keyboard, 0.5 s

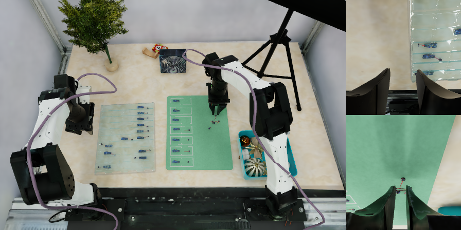R 150 926 534, 1 100 4, 100 0 -2, 14. L -335 847 413, 1 97 24, 100 -1 -1, 40. Camera 959, -2 87 49, 100 2 0

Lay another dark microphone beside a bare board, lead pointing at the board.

R> d2 f10 x1 L> x1
